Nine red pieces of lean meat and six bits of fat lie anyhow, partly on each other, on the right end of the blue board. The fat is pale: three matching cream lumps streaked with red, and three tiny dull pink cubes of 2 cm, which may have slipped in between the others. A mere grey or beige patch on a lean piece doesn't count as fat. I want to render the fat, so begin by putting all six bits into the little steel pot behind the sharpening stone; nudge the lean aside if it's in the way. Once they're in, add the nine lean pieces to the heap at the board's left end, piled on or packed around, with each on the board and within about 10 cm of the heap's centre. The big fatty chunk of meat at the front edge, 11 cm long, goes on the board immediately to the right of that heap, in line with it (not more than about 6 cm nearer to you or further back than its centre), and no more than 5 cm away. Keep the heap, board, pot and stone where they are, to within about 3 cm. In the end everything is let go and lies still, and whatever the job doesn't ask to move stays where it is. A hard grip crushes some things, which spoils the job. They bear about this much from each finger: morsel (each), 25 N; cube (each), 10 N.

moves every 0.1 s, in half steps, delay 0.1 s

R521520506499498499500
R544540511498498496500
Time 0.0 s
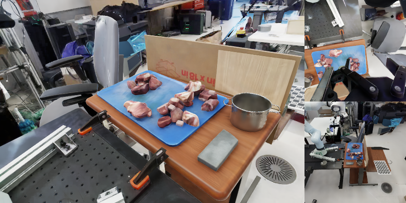C532 R443481385482598508442483579086e397417275

R566558517498496493500
R563552515497496494500
R569556517497496494500
R573556518498496493500
R580560520498496493500
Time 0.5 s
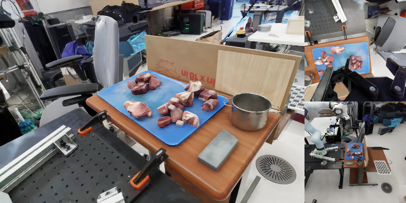C532 R452491387484599506441485579086e401416280

R564548516498496493500
R567552516498496493500
R570554519498494493500
R579558521497494492500
R566548517498494493500
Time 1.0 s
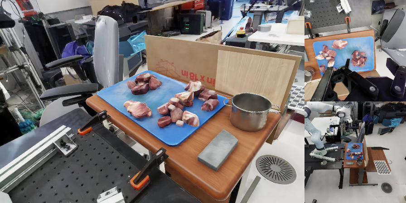C532 R462500390487599505439488578086e406415286

R570550519498494493500
R573550521498494493500
R582556524498494493500
R569544520498496493500
R572548523498496493500
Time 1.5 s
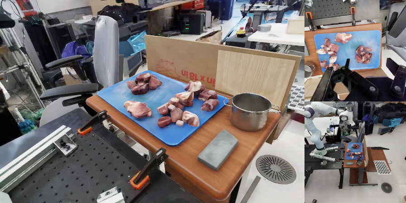C532 R473510392490599504437491577086e413415293

R576550524498494493500
R583554528497494492500
R570544524497494494500
R573548524497494494500
R576550527498494493500
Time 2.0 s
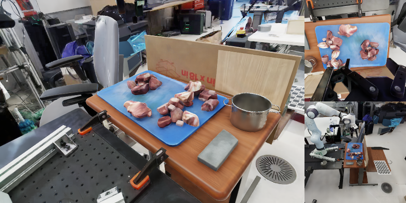C532 R483520394494600502436494577086e420417300

R582554527498494493500
R570546524498494493500
R566542523498496496500
R560536520500496494500
R556530519500496494500
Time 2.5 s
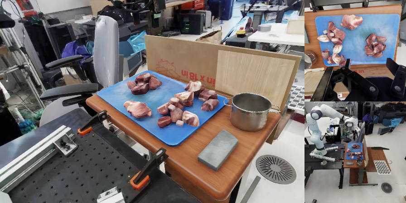C532 R493529397496600501435497576086e428419307

R550526516500496494500
R543520515498496496500
R539516514498496496500
R537514513498496496500
R536512511500496494500
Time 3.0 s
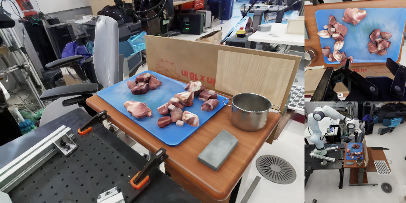C532 R499534399498600500434499575086e432421311

R536512511501496496500
R534512510
R530510509
R526506508
R520502508
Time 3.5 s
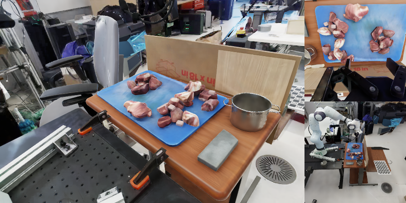C532 R501536399498600500434499575086e434423312

R519500506
R519500506
R517500505
R511502502
R506502503
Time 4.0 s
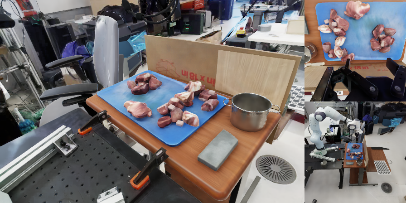C532 R504536400499600500433499574086e435423313

hold
hold
hold
hold
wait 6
R521512489499494499460
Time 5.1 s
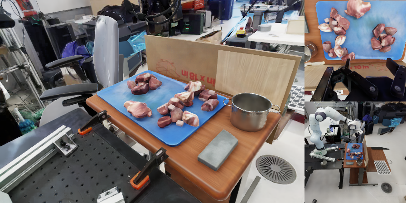C532 R504536400500600500433500574086e436424314

R546528480499488499460
R557536474500484500460
R574546467500482500460
R581552469500482500464
R575548474500484500473
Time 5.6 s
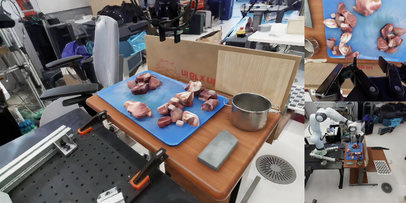C532 R511540396500600500427500568051e439425314

R577548476499482501482
R578548477499480501492
R573544480500482500500
R578546477500482500500
R576546477500482500500
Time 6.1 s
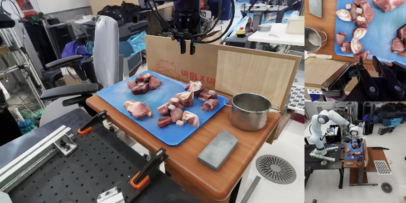C532 R526549390500600499419500559028e447430317

R573544477500484500500
R555532485500488500500
R548528490500490500500
R542524493500490500500
R539520493500490500500
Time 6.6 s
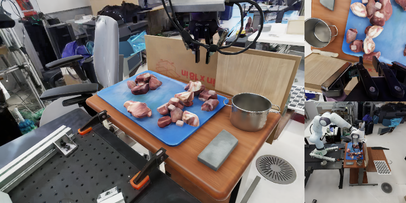C532 R534555386500600499415500552028e453434318

R537520493500492500500
R532518492500494500500
R529516492
R528514493501496499500
R527514495501496499500
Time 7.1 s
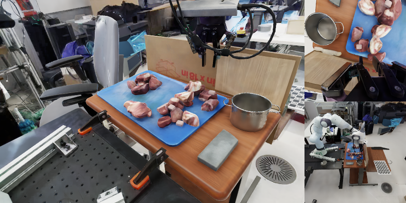C532 R539557385500600499412500548028e456436318

R525514493500496500500
R521512495
R517510497
R513506498
R510504498
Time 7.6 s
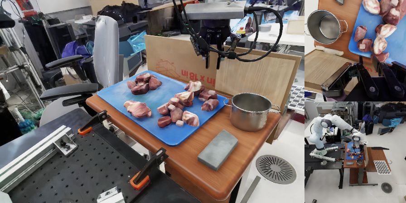C532 R541559384500600499412500547029e458438319

R508504497
R508504497
R506504497
hold
hold
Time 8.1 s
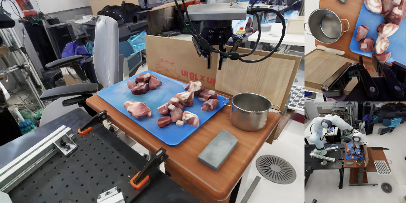C532 R543559384500600499412500547028e459439319

hold
R496498499
R496498499
R496498499
R496498499
R496498499
R496498499
R495518487505500507500
R496540477508500512500
R495562473512500517500
R492574479513502518500
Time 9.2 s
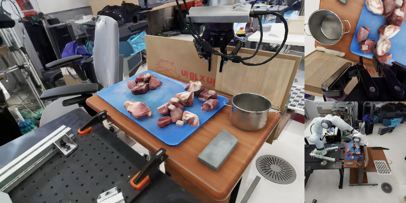C532 R543563381497600500411497546028e460440318

R493562490513502515500
R493552505510502510500
R495542517510502504500
R498536523510504501500
R500532524510504501500
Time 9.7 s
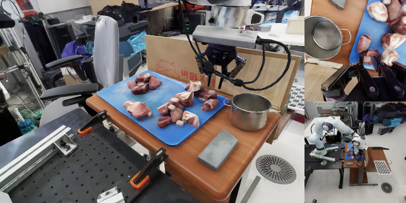C532 R541572377490599502412490546028e465444318

R504530520508504500500
R505528518508504500500
R508526518510504498500
R506526520510504498500
R505524518510504498500
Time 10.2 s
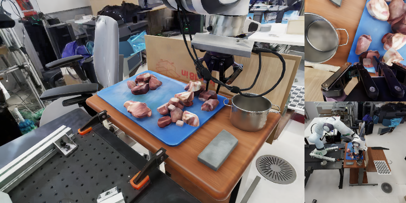C532 R540577378489599502412489546029e466446319

R506518517508504500500
R506514517508504500500
R508508515510504498500
R508506515510504498500
R508504515510502498500
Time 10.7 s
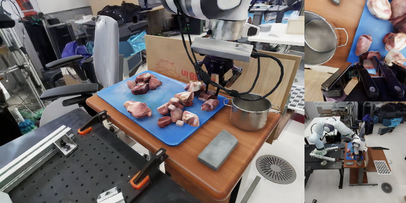C532 R540579378488599503412488546029e467447319

R506504514507502498500
R503506511507502498500
R502506507
R502504504
hold
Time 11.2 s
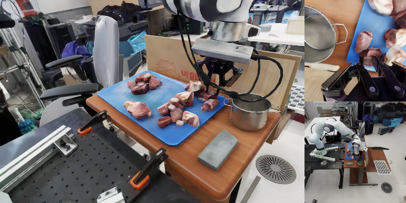C532 R541579380489599506412487546029e468447319

hold
hold
R497498500
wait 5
R497498497500500500487
R497500497500500500487
R497500497500500500490
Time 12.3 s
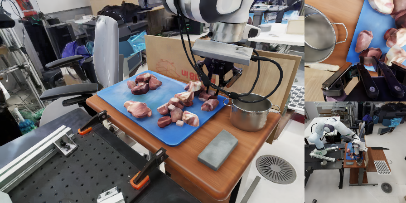C532 R541580381489599507412487546022e468448319

hold
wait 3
R503468497
R507440495
R511422488497500497500
R508416480494500497500
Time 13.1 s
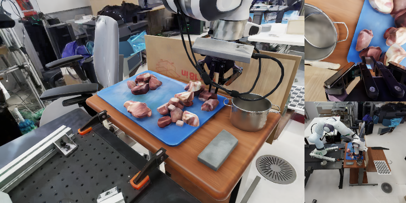C532 R542577381491599508412488546016e467446318

R514414453490500496500
R523416428487500493500
R533412402484500488500
R541410388482500487500
R526430407484498491500
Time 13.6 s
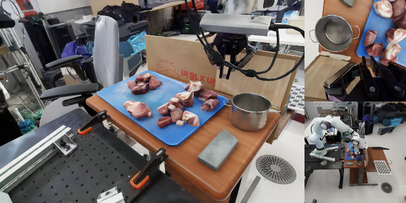C532 R549562374497600506412495547016e462439314

R510450433487498496500
R497474462489498500500
R492490479490498502500
R492498485492498503500
R494498486492498503500
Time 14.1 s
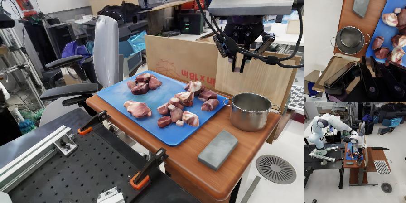C532 R552555365501600503412499548016e458435311

R495498487493498502500
R495496487493498502500
R497496489493498502500
R498494493
R500494497
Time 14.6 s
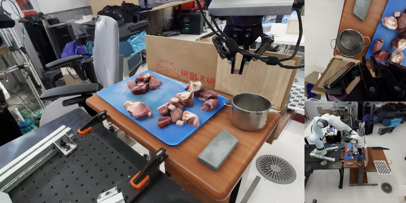C532 R551555364500600501411500546016e458435311

R503496500
R504498501
R504500504
R503502503
R502502504
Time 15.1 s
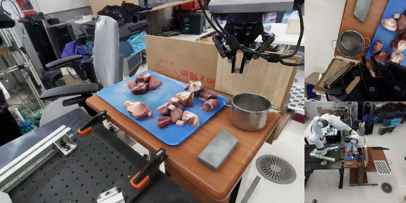C532 R551554363500600499411500546016e458434311

R503504503
R501504501
R503504500
R503504500
R523512481500506500500
R542522460500512500500
R544522462500512500500
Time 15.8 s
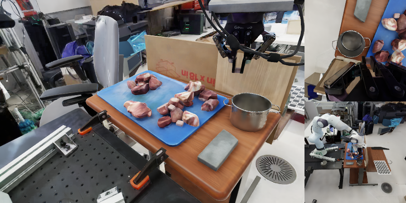C532 R552554362500600499412500548016e458435311

R547534461503512500500
R547542464503514500500
R540548474504514501500
R536552482506512500500
R528568496506510500500
